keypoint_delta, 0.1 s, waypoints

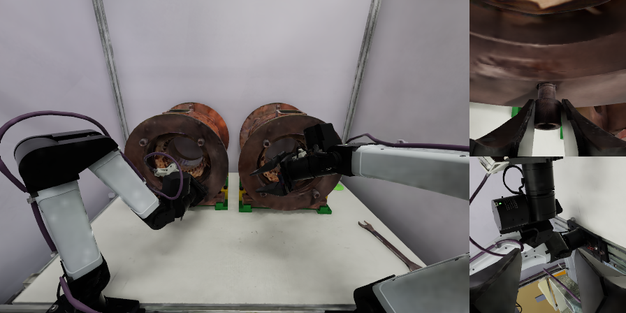R 66 261 471, -78 43 45, 35 90 -25, 45. L -121 383 620, 10 14 98, 73 -68 2, 22. Camera 500, 0 37 93, 100 0 0

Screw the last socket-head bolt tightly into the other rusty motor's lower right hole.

R499500499502503499499495502 L518491502453540500475480500
